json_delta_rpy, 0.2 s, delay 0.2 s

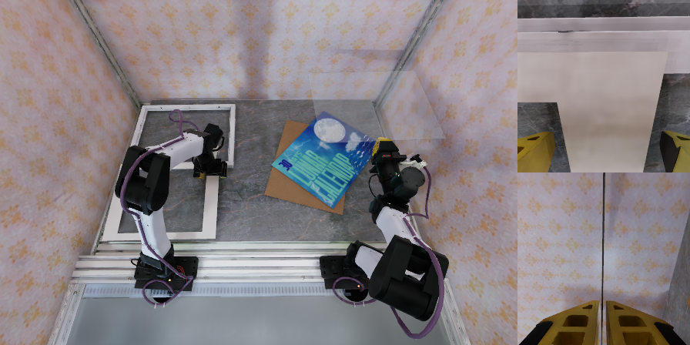R 340 -385 249, 100 1 7, 7 1 -100, 2. L 340 183 26, 3 0 -100, 1 -100 0, 70. Camera -112 3 852, 49 0 -87, 0 -100 0

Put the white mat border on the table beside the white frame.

{"right": {"grip": 0.00}, "left": {"position": {"x": -0.2, "y": 0.0, "z": 0.0}, "grip": 0.71}}
